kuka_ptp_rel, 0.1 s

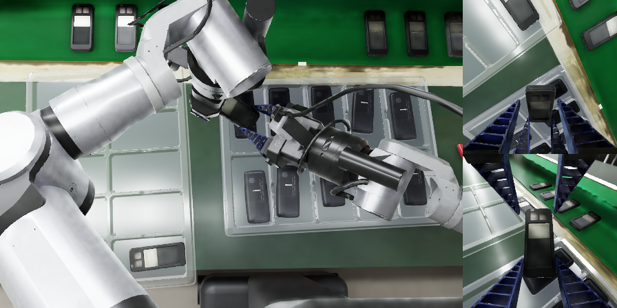R joints -28 -26 59 -94 -14 20 -79, 363 113 78, 48 76 -44, 86 -50 8, 47. L joints -57 52 -54 -98 64 85 -27, 394 178 120, 11 4 -99, 87 -49 8, 57. Camera 144 196 862, 18 -6 -98, -1 -100 6

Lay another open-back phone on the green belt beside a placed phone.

R: PTP_REL {A1 1.35, A2 -0.03, A3 -1.42, A4 -1.12, A5 0.88, A6 1.34, A7 0.46}
R: GRIP(36.1)
L: PTP_REL {A1 1.37, A2 1.94, A3 0.59, A4 -2.17, A5 0.56, A6 -0.41, A7 -0.79}
L: GRIP(56.1)
